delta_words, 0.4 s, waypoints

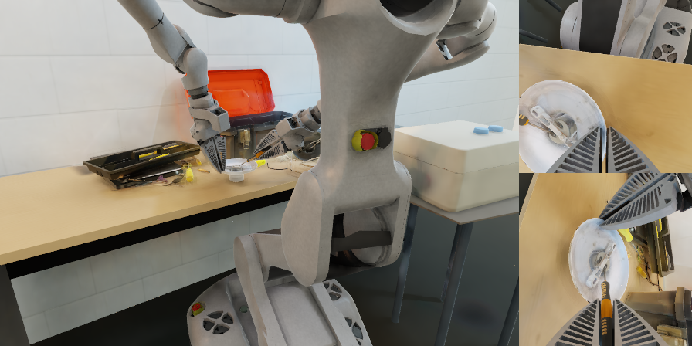R 0 323 1081, -70 60 37, -42 -78 47, 14. L -126 348 1016, 18 97 16, -73 24 -64, 6. Camera 406, 0 34 94, 100 0 0

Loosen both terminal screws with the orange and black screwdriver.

R right 0 tipaway 10 ccw 5 tipleft 1 close 14 L right 0 tipaway 0 close 6
